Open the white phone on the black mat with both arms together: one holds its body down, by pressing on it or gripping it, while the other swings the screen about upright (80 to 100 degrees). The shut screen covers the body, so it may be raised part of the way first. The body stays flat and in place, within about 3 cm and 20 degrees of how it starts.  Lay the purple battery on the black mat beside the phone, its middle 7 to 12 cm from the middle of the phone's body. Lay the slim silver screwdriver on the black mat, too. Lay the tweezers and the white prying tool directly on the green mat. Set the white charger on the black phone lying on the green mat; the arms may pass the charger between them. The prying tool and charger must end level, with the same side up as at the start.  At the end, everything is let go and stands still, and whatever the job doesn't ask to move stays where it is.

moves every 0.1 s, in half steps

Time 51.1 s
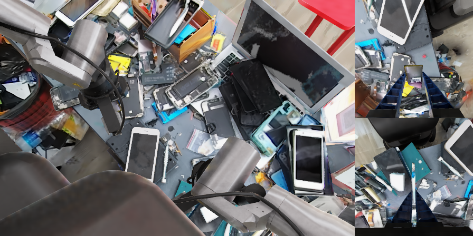C572 R519712270500600500444500583007e562614229 L454715325503600499407502463042e408598331

R462498494500462500494 L506502438500530503490
R461498493500464500494 L506500441501530501490
R462502494500464500494 L507500439501532501490
R465504494500462500494 L504502439500530503490
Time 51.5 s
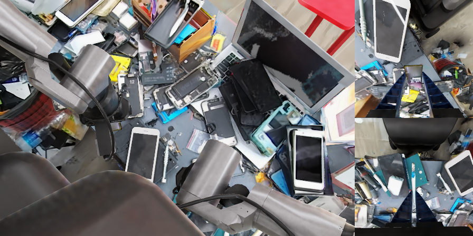C572 R512712268500600500424500565007e559613233 L455715313501600500401501484042e411602331

R471510494500462500494 L506506441500532503490
R475512496500464500494 L505510444501534501490
R486508499500480500494 L503508465500520500490
R490518501501494499494 L501518477499510501490
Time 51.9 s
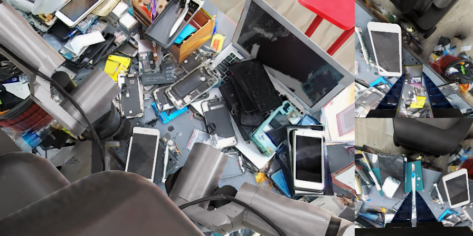C572 R507714268500600500413500549007e556614235 L457717305500600500400500502042e414607331

R489530499 L502528485500508500490
R483532494e485538492 L501530480500506500490e502536490
R490518495e492530488 L498516489e498524491
R494516497 L500514494
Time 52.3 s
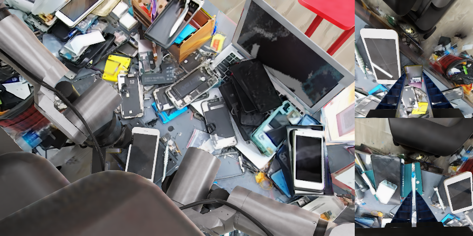C572 R505719267500600500413500549007e554619234 L456721302499600500400499505042e415612330

R499518501 L503516500
R499518501 L501516499
R499514499 L500514500
R499514499 L499514499
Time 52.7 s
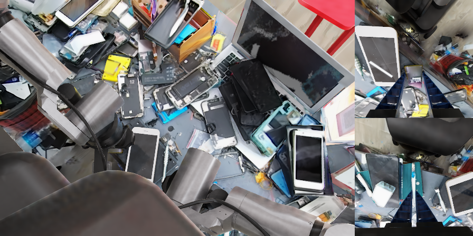C572 R505722268500600500413500549007e554621234 L457724302500600500400500505042e415614330

R499514499e495522488 L499512499
R499514499e495524488 L500512497
R497512500 L500510500
R500506500500500500514 L499506499500500500514
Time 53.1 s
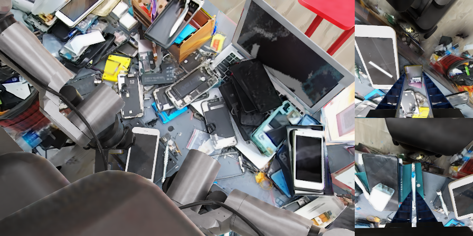C572 R506724267500600500413500549007e553624232 L457726302500600500400500505043e416615329

R499500501500498500511 L499502499500500500510
R497500500500500500508 L500502500500500500507
L504500499
hold
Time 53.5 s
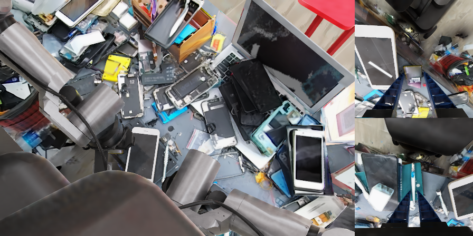C572 R505724267500600500413500549016e553624232 L456727302499600500400499505050e416616329

hold
hold
R500470500
R501440501
R501454507
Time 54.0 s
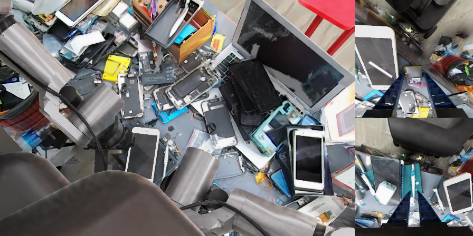C572 R505719267500600500413500548016e554621233 L456727302500600500400500505050e416616329

R505472514497508508483
R504476516492516515483
R510480529491524519494 L500472500
R506488527489526524500 L501442499
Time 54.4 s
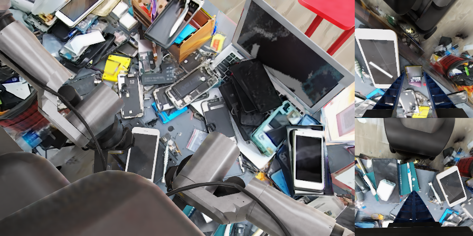C572 R505714270488599494419493558000e557619231 L457723301500600500400500505050e416615330

R509494527489530524500 L517450492506502500540
R507494526486530523500 L533472480508504500540
R507494529486528523500 L543490467507506499526
R506494530488528525500 L545498467507506499507
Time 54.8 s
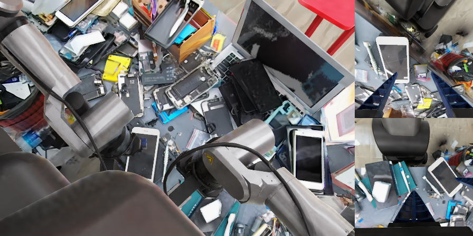C572 R506712275472595489432488572000e558621230 L462718297500600504400499507089e420616330

R503496527488530525500 L547502465507506499500
R503496524488530525500 L547502468510506499500
R502498523488528525500 L545502470510506499500
R499498523486528523500 L543502467508506500500
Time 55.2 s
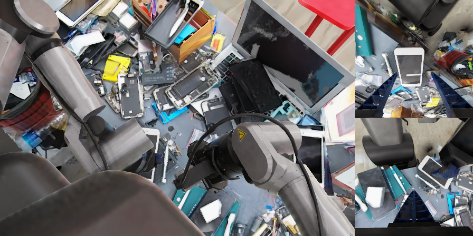C572 R506711279452587489450484585000e556624229 L472718290501600510401500511089e432626327

R496500520486528523500 L522502483506502500500e558502496
R494500517486528526500 L506500497e541478509
R492502515486528526500 L495500510
R489504515488528525500 L494500505
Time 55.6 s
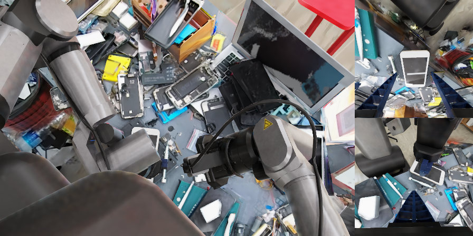C572 R505711283436576491470486594000e552629230 L475719287502599512401500512089e440626327

R485506513488528525500 L496500504e520482507
R481510512485528525500 L496500504e524478508
R476512506486526523500 L498500504
R473512503489524521500
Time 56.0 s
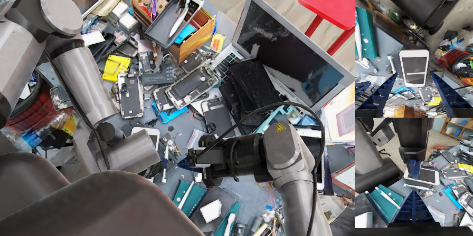C572 R500713285421562499493492599000e545633231 L475719288501599512401500512089e443623328

R480512499491518517500
R486510499492514512500e483506508 Le518484505
R487506501495512510500 Le521484505
R493512495496506504500
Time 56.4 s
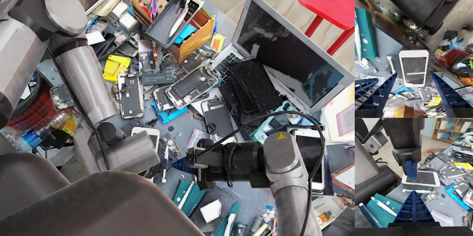C572 R497714285417555504502496600000e542635232 L475719288501599512401500512089e445622328

R490508498495508507500
R489506499495508507500
R490506498497508508500
R494502500497506506500
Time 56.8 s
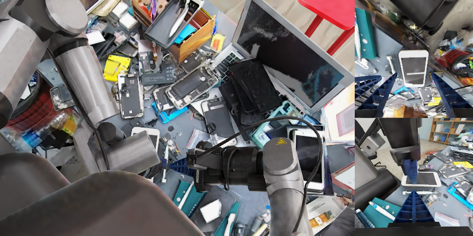C572 R495716285414551507507499600000e538637233 L475719288501599512401500512089e445622328

hold
hold
hold
hold
R501500501500502500506 L500520503
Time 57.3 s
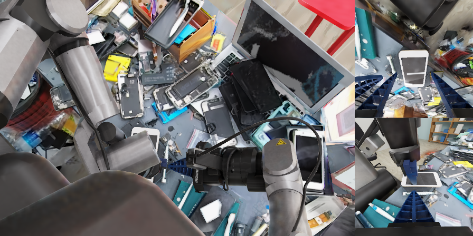C572 R495716285414550507508500600000e538637233 L475719288501599512401500512089e445622328

L500540506
L497540506
L494530503
L497514500499502499495
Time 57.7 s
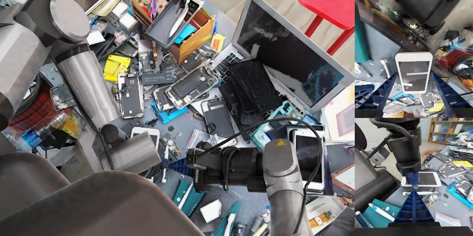C572 R495716285414550508509500600000e538637232 L475726289501599512401500512089e445625327

L497504500499502499495e487508498
L499500501500500500492
L499500499500498500492
L500500500500500500492
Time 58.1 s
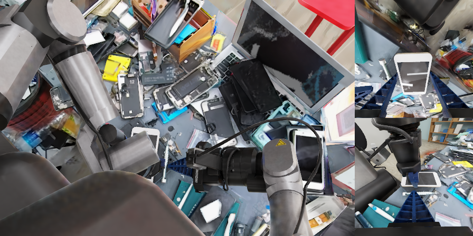C572 R494716285414550508509500600000e538637232 L475726289502599512401500512079e443625327

L500500500500500500492
L500500500500500500492
L499500499500500500495
L500500500500500500495
